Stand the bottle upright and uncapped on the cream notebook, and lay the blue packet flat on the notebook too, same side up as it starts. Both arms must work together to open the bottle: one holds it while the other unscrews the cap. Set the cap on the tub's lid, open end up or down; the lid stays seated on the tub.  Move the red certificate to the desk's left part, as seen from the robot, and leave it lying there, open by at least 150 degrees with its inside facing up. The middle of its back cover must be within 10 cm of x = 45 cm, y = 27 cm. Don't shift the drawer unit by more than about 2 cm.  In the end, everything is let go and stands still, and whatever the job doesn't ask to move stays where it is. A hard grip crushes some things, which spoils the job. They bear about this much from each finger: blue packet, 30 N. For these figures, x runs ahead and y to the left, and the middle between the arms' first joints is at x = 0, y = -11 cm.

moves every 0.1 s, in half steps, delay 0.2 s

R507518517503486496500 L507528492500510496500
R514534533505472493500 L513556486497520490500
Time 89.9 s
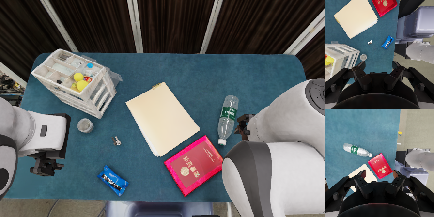C569 R553640272500600497501497400085e556553157 L430637272502600499502499400085e431553154

R514538533505470493500 L515562485497522490500
R517552539504464491500 L520580482497526486500
R519560542504458491500 L523590480498530483500
R517552534505462493500 L521576484498524483500
R518556536504460491500 L523582483498526483500
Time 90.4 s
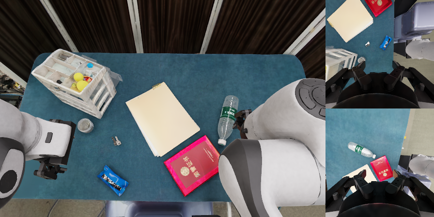C569 R556645279505600502517501401085e556551161 L431646270505600496490497401085e429553156

R518558540504456491500 L524586482499530482500
R514550533505462493500 L522574486500526484500
R516554537505460493500 L524582482498528483500
R519558542504456491500 L524588482498530483500
R517550534502464492500 L522574486498524485500
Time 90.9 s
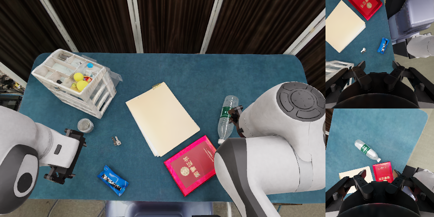C569 R559653286509599508539504408085e557548170 L434659266512599492474495403085e426551161

R516554537504462491500 L523582483498526483500
R517558543504458491500 L524586482498528483500
R515550535505462493500 L519572485498524485500
R516556537505460493500 L520582482498526485500
R518560540504456491500 L522588481498528483500
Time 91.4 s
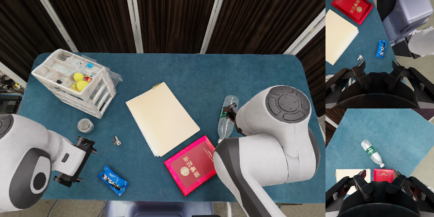C569 R562660294512598515559505419085e557546179 L437672263519597487459496409085e424548169

R514550533504464491500 L519574485498524485500
R516556537504460491500 L518582483497526486500
R516558541504458491500 L517588481497528486500
R517550534505464493500 L515576485498524488500
R518552536504464491500 L508556489498516492500
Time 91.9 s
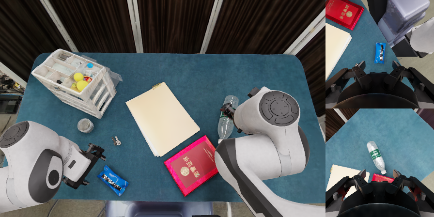C569 R564668301513597522576505435085e558545190 L441684260526595482445499417085e423546181

R519550538504462491500 L502534495501510497500
R520548539504464491500 L501518502504506498500
R517538532501474493500 L501508506
R518534529501478493500 L503504505
R517528527502478495500 L503504505
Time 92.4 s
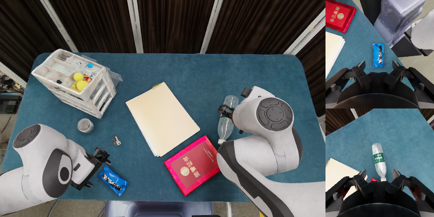C569 R566675307512595528588503452085e558546200 L442691258526594478439498421085e424546190

R516526525503480494500 L502506504
R517524523502482495500 L500506500
R516524521502482495500 L499506498
R516524521502484495500 L501504497
R515524519502484495500
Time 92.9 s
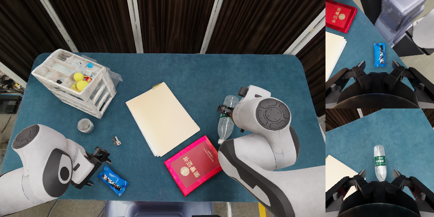C569 R567679310511595531592502461085e559547206 L442691259527594480439501421085e424546191

R516522516502486495500
R514518513500490496500
R512514509501492497500
R511510508501494497500
R510508506
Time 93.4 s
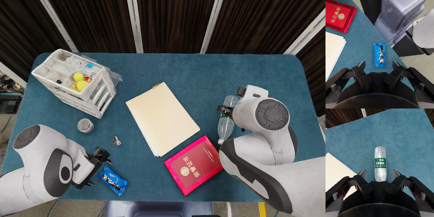C569 R568681312511594532594501466085e559547210 L442691258527594479438500421085e424546191

R511508503
R511508503
R511506503
R506506503
R503502501
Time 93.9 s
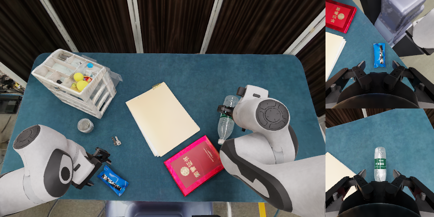C569 R569681313511594533595500468085e559548211 L442692258527594479438500421085e424546191

R498500501
hold
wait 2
R501528506
R502558512
R505562513
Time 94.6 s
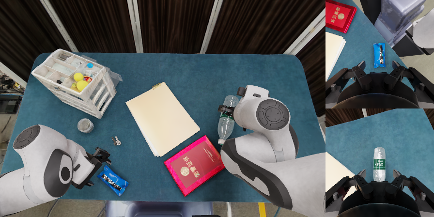C569 R570682313511594533595500469085e559549214 L442692258527594479438500421085e424546191

R506580519
R507588526499506503500
R506590531499506503500
R502590533498506501500
R501582534 L512522489500498500491
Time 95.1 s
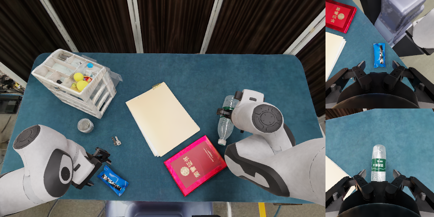C569 R572694315510594533596500471085e559553226 L442692258527594479438500421085e424546192

R498572533 L526548477500498500491
R497548527 L525548475498500501494
R498534522 L523562471
R499522519503506501500 L519570476
R498512513503506501500 L515574482
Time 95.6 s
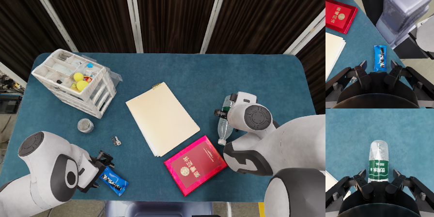C569 R572706319511594532596499471085e557560239 L446696255529594481441502419076e426546195

R496506509501506502500 L512576484497504504500
R494504506501506502500 L506568490496506505500
R492500507501506502500 L503558494496506505500
R491500505501506502460 L499540503496506505500
R493500504501506502460 L500526512497506504500
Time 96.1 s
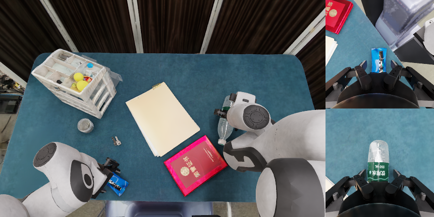C569 R573708320511594532596499471085e556562242 L449706251529594481442502419076e431547205

R493502504501506502460 L502516515
R495502503501504502460 L502512515
R498502501500502500460 L502510512
R499506498500500500460 L503510510
R499506498497500499460 L502510508
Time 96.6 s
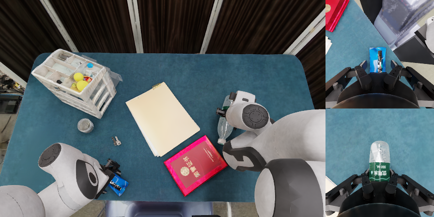C569 R572707321511594533595500468056e556562242 L449708251528594480441501419076e434548210

R499506498498500501460 L501508506
R499504498 L502506504
R499504498
R499504498
R499504498
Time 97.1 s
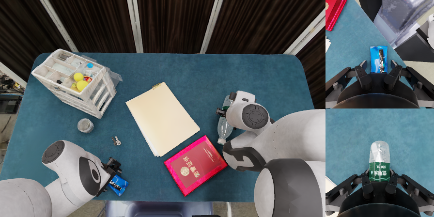C569 R572707321511594533595500468056e556562242 L449710252526594479439500421076e436549212

R499504498 L501496497
R499504498 L501496497
R499504498 L501496497501500497473
R499504498 L501496497501500497473
R499504498 L501496497501500497477
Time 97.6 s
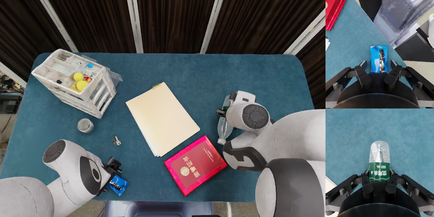C569 R572707321511594533595500468056e556562242 L449710252526594479439499421072e436549213

R499504498 L501496497499498498487
R499504498 L501496497
R499504498 L501496497
R499504498 L501496497
R499504498 L501496497
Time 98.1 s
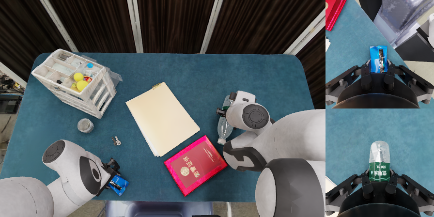C569 R572707321511594533595500468056e556562242 L449710252527594479439500421049e436549213

R499504498 L501496497
R499504498 L499496498
R499504498
R499504498
R499500498
R499496498
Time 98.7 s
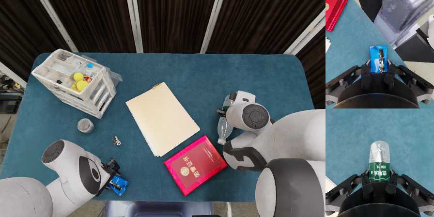C569 R572707321511594533595500468056e556562241 L449709252528594479440500420049e436549212

R499470498 L500482504
R499446498 L500464512
R501420497 L499438519
R503396496 L498420526
R508400498503496496490 L499434519
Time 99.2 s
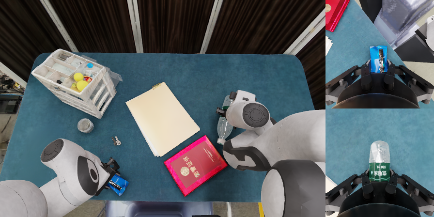C569 R571707321510595531594501467056e558561240 L449706253527594478440499420049e433548208

R513414495504496495490 L500454512
R511438487504496495490 L499478503
R506456483 L497496495
R506464483 L497504495
R507464487 L495504496
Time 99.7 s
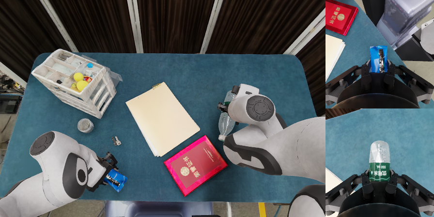C569 R571699322510594532594501467056e562557233 L450697256529594480441501420049e427546198

R509462491 L496504500
R508464498 L496502502
R507470501 L499502503
R506482503 L499502503
R504494503 L499502503
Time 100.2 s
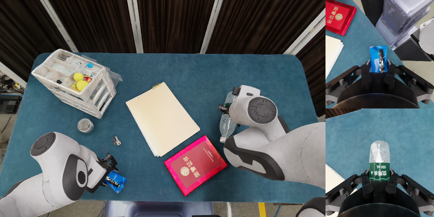C569 R571695320511594532595500469056e561555230 L449698255528594479440500420049e427546198

R502504504 L499502503
R499508503 L499502503
R500510504 L499502503
R500508504 L499502503
R498508505 L499502503
R498508505 L499502503
R499506507 L499502503
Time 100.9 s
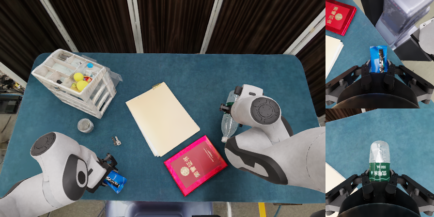C569 R572693320511594533595500469056e561554228 L449698255528594479440500420049e427546198

R499504507 L499502503
R500500509 L499502503
R499498510 L499502503
R499498507 L499502503
R498498505 L499502503
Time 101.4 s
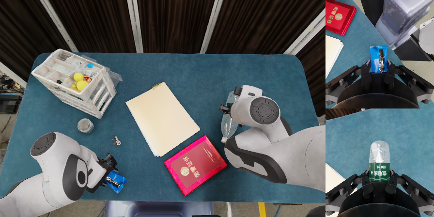C569 R572694320511594532595500469056e561554228 L449698255528594479440500420049e427546198

hold
hold
hold
hold
hold
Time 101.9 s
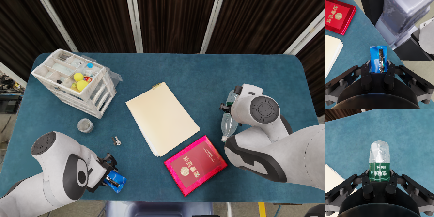C569 R572694321511594533595500469056e561554229 L449698255527594479440500420049e428546199

hold
L522500522500506500500
L543500545500510500500
L555500554500512500500
L569502562499514498500
L574504564496512497500
L571506559495512498500
L572504561494512497500
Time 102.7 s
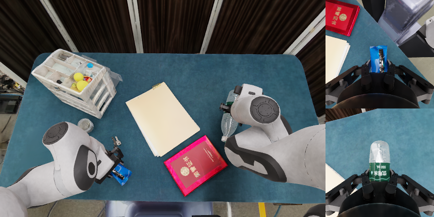C569 R572694321511594533595500469056e561554229 L456697265524595480434501425049e432547205

L575504561493512495500
L570502557493510495500
L574502560493510495500
L576502563493510495500
L573502558493510495500
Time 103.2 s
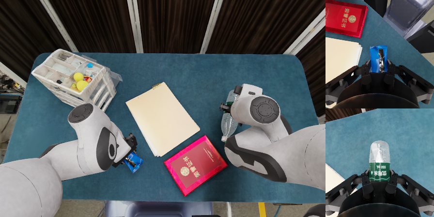C569 R572694321511594533595500469056e561554229 L467698277522595478427501431049e440550214

L575500561491510496500
L576500563491510496500
L570500560492510498500
L571500562494512497500
L570500564493512499500
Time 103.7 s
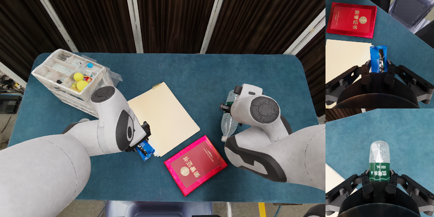C569 R572694321511594533595500469056e561554229 L479698288521595476422501437049e446554223

L564500558493512499500
L562506559493512499500
L560512558494512501500
L544530542494510501500
L529544527494506501500
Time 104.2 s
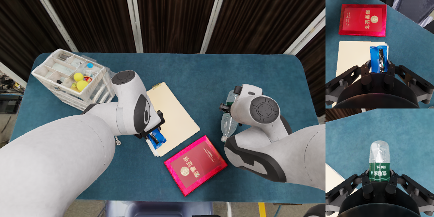C569 R572694320511594533595500469056e561554229 L491699300520595475418502443049e452560231

L516546512494504501500
L506542503493502499500
R486492503492506507490 L505530504
R479488503487506509490 L506514506
R461478503477508517490 L506508506
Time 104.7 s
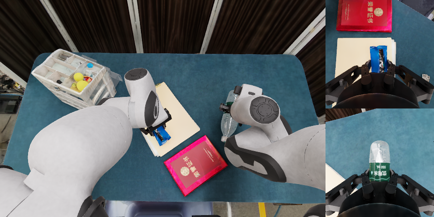C569 R571694321510594533594501467056e562554228 L494707302517594472417499445049e457566237

R453464506469508522490 L506500506
R448452508463510525490 L506496506
R441446512463510528490 L506496506502500495521
R439444513462512530490 L506496506502500495521
R437450514461512533490 L505496504500500496517
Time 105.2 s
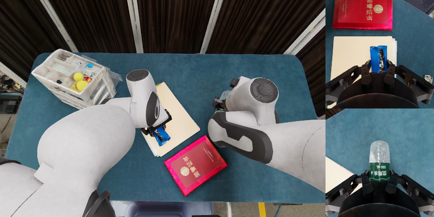C569 R560691321497599515589509456056e562553227 L494709303517594471417498445053e458568239

R437454514461512533490 L505496504500500496508
R436462517460512536490 L504496503
R434470521460512536490 L504496503
R435478522459514537490 L503468501
R434484525459516537490 L502438499
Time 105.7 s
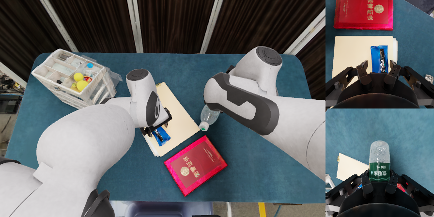C569 R547682322478597494582514444056e562554228 L494708303518594472417499445070e457567238

R453490522468512529490 L502434495
R454494521470512528490 L494412485501510497500
R452492517469512526490 L484400475503520501500
R456490515471512525490 L476406470502522504500
R452490517469512526490 L467400461505528504500
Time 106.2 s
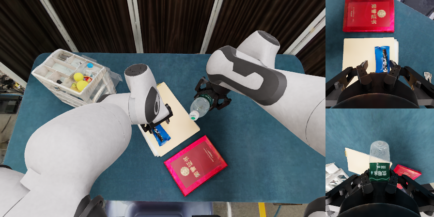C569 R536681324461590479573517434056e566559236 L496700306520594474415503447070e455564235

R451492518467514527490 L460398453506534503500
R456492515469512526490 L459406452506534503500
R454496516470512528490 L460400453507536505500
R451496515468512529490 L462396457507538505500
R453496514470512528490 L465402462507536505500
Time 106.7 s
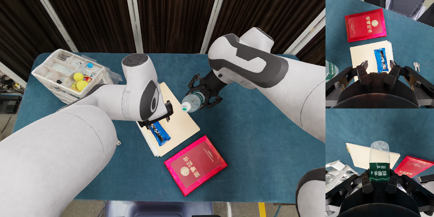C569 R527680325447579470565515426056e569565243 L494685304516596476407506463070e450557227

R453494514468512529490 L472400470509536504500
R454494516468512529490 L478400476509536504500
R456492515468512529490 L479402479508536507500
R454492516468512529490 L486400487508536507500
R453490514468512529490 L492398498508538507500
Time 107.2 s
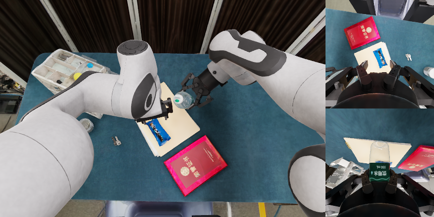C569 R518682326434566463557511418056e571573251 L492668303511597480402508484070e445552218

R453490514468512529490 L493400504508536507500
R451490515467512532490 L498404517510538506500
R447492516464512534490 L503408526511542508500
R461492512470510528490 L499432519508532507500
R470502512477506524490 L505446529507534508500
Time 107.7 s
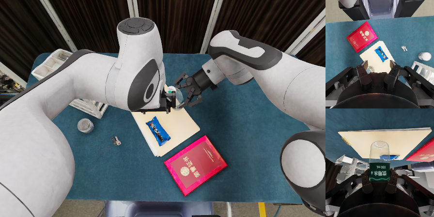C569 R508682328422549460548505412056e574581257 L494651307508599486401509507070e442550213

R479508512480506522490 L510458538509536509500
R489514509485502518490 L517472555509540509500
R495520507487500514490 L524484569510542510500
R500514504491498512490 L528496571509540511500
R500508504493498508490 L526502568509536511500
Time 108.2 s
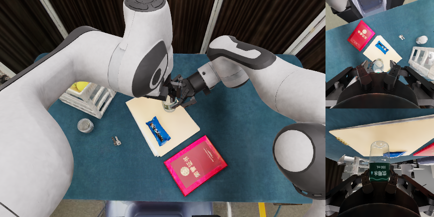C569 R504687329417539460543501410056e575589261 L498642316506600493405508530070e444551215

R502500504495498507490 L521504559506530511500
R501494502495496507490 L509502541503520510500
R503496501495496507490 L505498534503516510500
R503498501495496507490 L499496528503514510500
R503498501497496506490 L500494525503514510500
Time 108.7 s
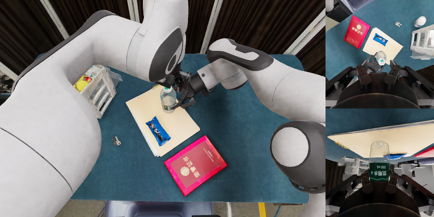C569 R503689330416537460543500410056e576591262 L504643326504600497411505546070e449554223

R502500499497496506490 L498494522502512508500
R502500499497496506490 L499494519502512508500
R502502499497496506490 L496496518502512508500
R502502499497496506490 L495496516502510508500
R502504499497496506490 L494496515502510508500
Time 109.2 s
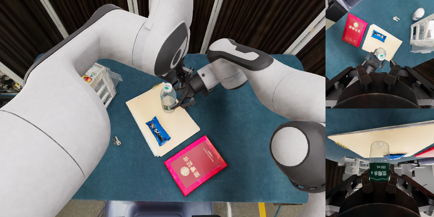C569 R503689330416537460543500410056e576592262 L506643330504600499415504552070e450556225

R502504499497496506490 L492496511500506509500
R502504499497496506490 L489496506500504509500
R502504499497496506490 L488498502500502509500
R502504499497496506490 L486498499500502509500
R502504499496498505490 L485496497500502509500
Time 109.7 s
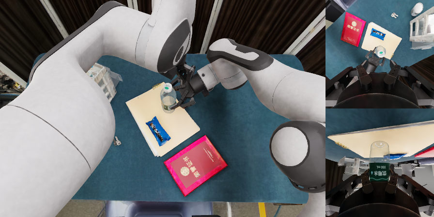C569 R503689330416537460543500410056e576592263 L507643332504600500416503555070e451557227

R502504499 L486496496500502509500
R504504498 L489496497499500507500
R503502496 L493496495
R503502496 L496498497
R501502497
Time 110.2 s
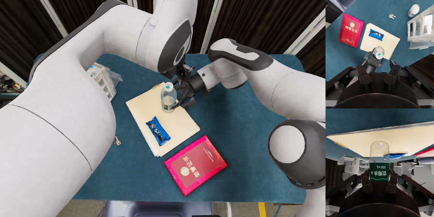C569 R503690330415534459544500410056e577594264 L506642332501600500417500556070e451557227

R501502497
R501502497
R501502497
R501502497 L500524496500498500486
R501502497 L498546492500500500486
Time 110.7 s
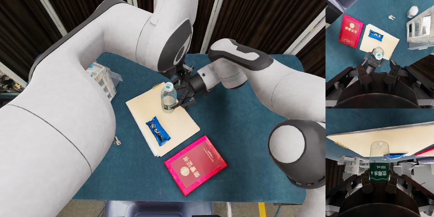C569 R503690330415534459544500410056e577595264 L505642332500600500417500556070e452558227

R501502497 L496566493500500500490
R501502497 L496578493
R501502497 L499572498
L500564500
L501544502505500497500
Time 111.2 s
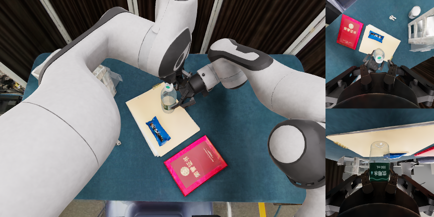C569 R503690330415534459544499410056e577595264 L505651331499600498417500556056e452559228

L499530503505500497500
L499518503505500497500
L500510504507500496500
L500508504507500496460
L500508504507500496460
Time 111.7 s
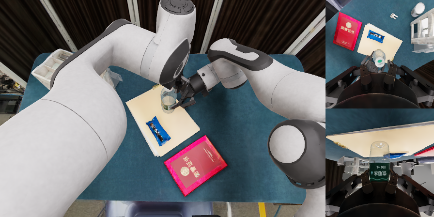C569 R503690330416534459544499410056e577595264 L505656331498600497417500556056e453560230

L499508503505500497460
L498508501505500497460
L499508498503500496468
L498508496503500496470
L498508496501500497470
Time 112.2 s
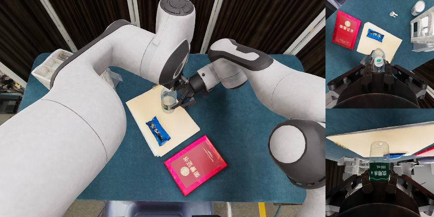C569 R504690330415534459544499410056e577595264 L505656332499600499417500556030e453559230

L498508496501500497470
L498508496
L499508498
L499508498
L501508497
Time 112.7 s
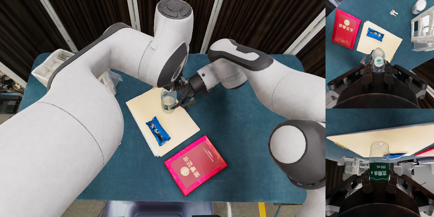C569 R503690330416534459543499410056e577594263 L505656331500600501417500556030e452559229

L501508497
L499508498
L499508498
L499508498
L499506498497454499490
L499506498497408499490
L501504497497370499490
L501504497497354499490
L501502497497346499490
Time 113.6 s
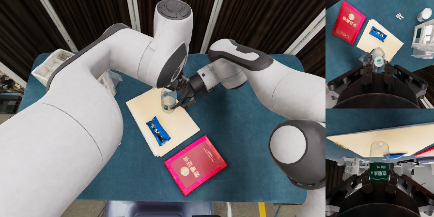C569 R503690330416535459543499410056e577594263 L505656331500600501403500526030e452558228

L501502497497342499490
L502502499496342497490
L502500499496340497490
L502500499496340497490
L502500499497340499490
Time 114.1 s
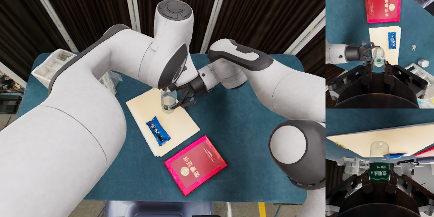C569 R504690330416535459543499410056e577594263 L505656331500600502425501434030e454558227

L502504499496340500490
L500508500496340500490
L500508500495340498490
L500508500495340498490
L501506502495340498490
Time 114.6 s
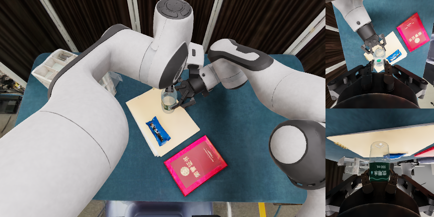C569 R504690330416535459543499410056e577594263 L505655331500600502515502401030e455558226

L501506502496340500490
L499494503494388501490
L499482503495434503490
L499460503495468503490
L499438503495484503490
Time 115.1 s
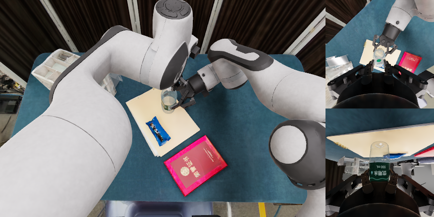C569 R504690330416535459544499410056e577594263 L505654331501600502583501445030e456558225

L500438504495492503490
L500444504
L501456502
L503468496
L506472494
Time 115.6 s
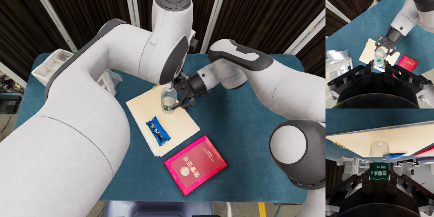C569 R504690329416534458544499410056e577594263 L504650332501600502587501450030e456558224

L508476493
L506484494
L503494496
hold
L498508501
